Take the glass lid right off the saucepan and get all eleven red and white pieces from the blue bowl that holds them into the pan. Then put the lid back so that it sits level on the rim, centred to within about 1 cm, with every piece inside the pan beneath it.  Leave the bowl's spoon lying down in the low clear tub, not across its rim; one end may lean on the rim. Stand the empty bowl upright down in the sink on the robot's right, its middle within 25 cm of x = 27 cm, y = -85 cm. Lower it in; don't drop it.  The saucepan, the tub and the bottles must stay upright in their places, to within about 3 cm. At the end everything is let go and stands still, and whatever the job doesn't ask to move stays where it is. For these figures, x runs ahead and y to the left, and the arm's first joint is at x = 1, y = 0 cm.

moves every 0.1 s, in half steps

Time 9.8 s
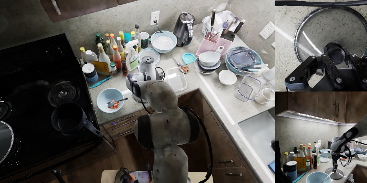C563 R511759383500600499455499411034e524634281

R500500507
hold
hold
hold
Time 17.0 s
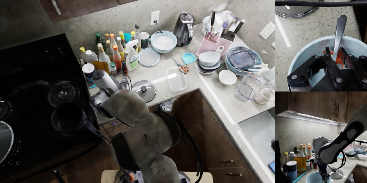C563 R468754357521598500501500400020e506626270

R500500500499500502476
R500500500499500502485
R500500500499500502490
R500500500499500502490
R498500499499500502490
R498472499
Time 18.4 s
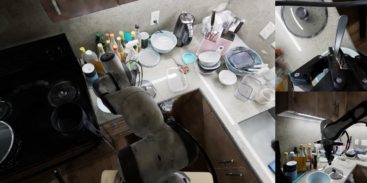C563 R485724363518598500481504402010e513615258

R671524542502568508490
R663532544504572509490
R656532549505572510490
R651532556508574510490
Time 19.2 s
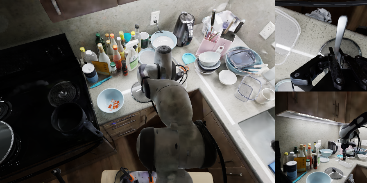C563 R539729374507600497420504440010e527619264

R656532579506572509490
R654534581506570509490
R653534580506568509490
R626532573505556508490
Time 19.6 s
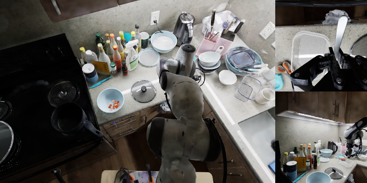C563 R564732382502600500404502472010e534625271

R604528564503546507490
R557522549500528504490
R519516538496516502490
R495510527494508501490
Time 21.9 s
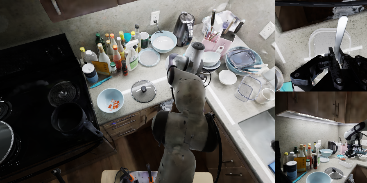C563 R574738389500600500401500487010e538636280

R498616546
R502616543
R505602538
R506572532506502499490
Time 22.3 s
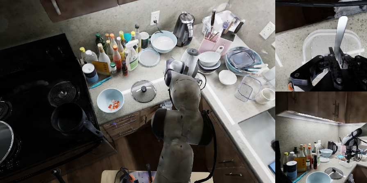C563 R573754391500600498401499487010e539643285

R505546529507502500490
R505522526507502500490
R504510524507502500490
R504504524507502500490
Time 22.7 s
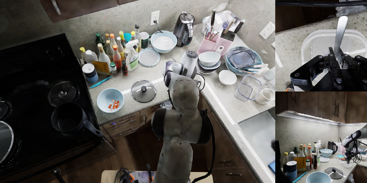C563 R573758392500600498401500487010e539646287

R504504521
R504504521
R505504519
R502506515
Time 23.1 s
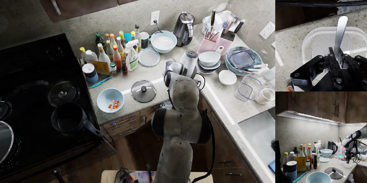C563 R573757393500600500401500488010e539646287

R502506513
R500504507
R502502504
hold
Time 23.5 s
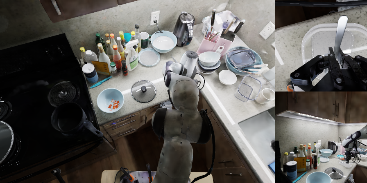C563 R573758395500600501401500488010e540647287

hold
hold
hold
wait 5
R499498497498498499528
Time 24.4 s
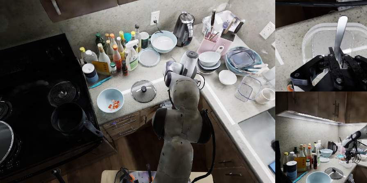C563 R574758395500600502401500488010e540647287

R499498497498498499528
R499498497498498499527
R499498497498498499519
R499472497498498499510
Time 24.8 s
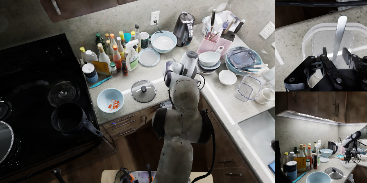C563 R574758395500600502401500488038e540647287

R499448497
R499400494
R496360491
R462346481497504498500
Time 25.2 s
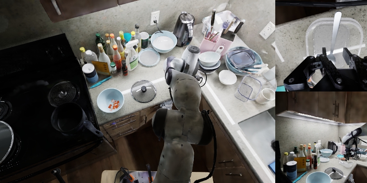C563 R573746397500600502401500487039e539643285

R431348474496510495500
R384398464494516491500
R349448452493520489500
R331490443492522486500
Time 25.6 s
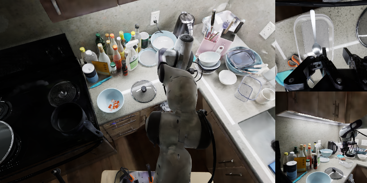C563 R556729396503600501400503493039e532634280

R330508437493522484500
R337510440496524483500
R344508444498524485500
R348504446498524485500
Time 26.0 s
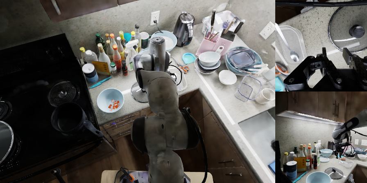C563 R528731390510599497401510503039e520629276

R350502450501524484500
R349500452499524483500
R350500450498526485500
R350500450496526483500
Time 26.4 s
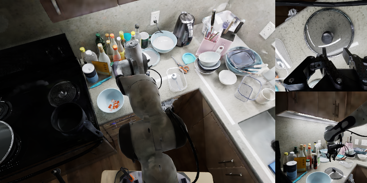C563 R502732385516599495402517514039e509629274

R351500455496526483500
R350498462496524483500
R349502470496524483500
R346506476497524482500
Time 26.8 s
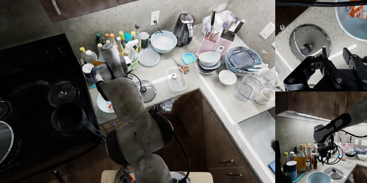C563 R480732378521597492405522522039e501630272

R343510481497524482500
R341512484497524482500
R337514486497524482500
R338514489497524482500
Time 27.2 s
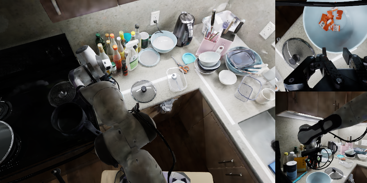C563 R453732372528595487411531533039e488642275

R358514497498522485500
R385516500499518490500
R396514509501514494500
R400500509511512505500
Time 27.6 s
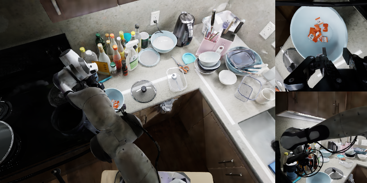C563 R440736368536592481417540538039e479660280

R421484515514508508500
R442474511511504509500
R469482500505504508500
R485498498
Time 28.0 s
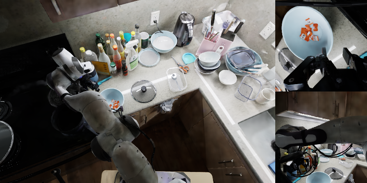C563 R430733370533594487417535542039e476671281

R491506495
R494510494
R496508495
R498504496
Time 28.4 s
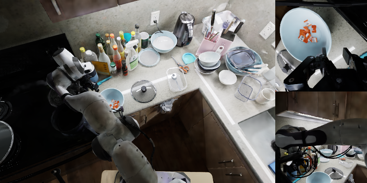C563 R430734370531594486417534543039e476674282

hold
R501496498
R501496498
R501496498e498500499
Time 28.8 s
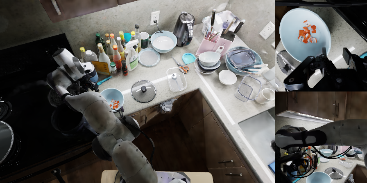C563 R429735370531594486417534544039e476674282

R501496498e498500499
R501496498e498500499
R503494499
R502494501
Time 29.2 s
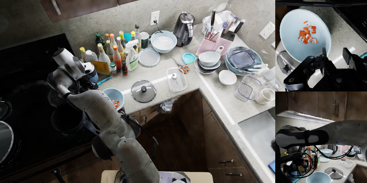C563 R429734369531594485417534543039e477674282

R502496501
hold
hold
hold
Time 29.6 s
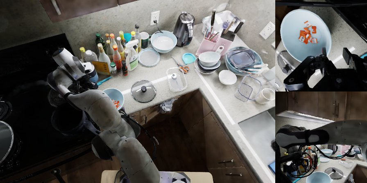C563 R429734369531594485417534543039e477674282

hold
R503502502
R502504501
R501504503
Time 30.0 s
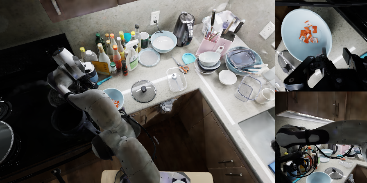C563 R430734369531594485417534544039e477674282

R499504502
R497504501
Re495498497
Re498494496
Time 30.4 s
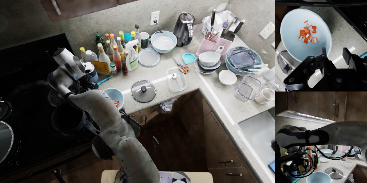C563 R430734370531594485417534544039e477675282

Re498492496
Re498488496
Re498488496
Re498486496
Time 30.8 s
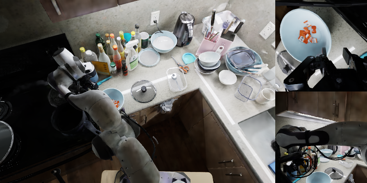C563 R429734370531594485417534544039e476676282

Re498486496
Re499486497
Re499486497
Re499486497
R503508502e503492502
R508528502499498497500e510476504
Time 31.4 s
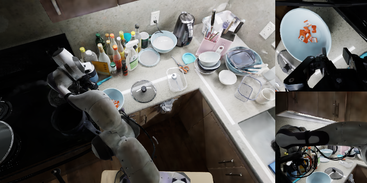C563 R430734370532594486417535543039e476676282

R513556498497498498500e520454505
R520584494495498497500e531432507
R534594483494498499500e538412507
R541586471492500498500e542400505
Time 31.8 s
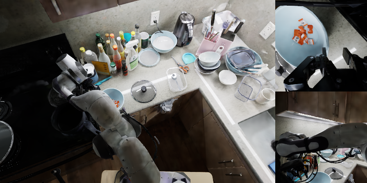C563 R431747370534593486416537540039e478674283

R542558467493504500500e538400502
R532526468494506501500e532414498
R520502475497506501500
R511490479499506502500
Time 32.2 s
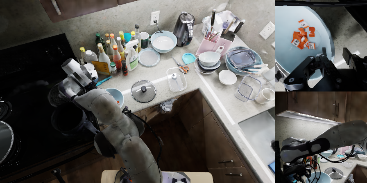C563 R435753368536592484417539539039e481668283

R505490484501506503500
R504492486500506504500
R505496489500506504500
R507500485
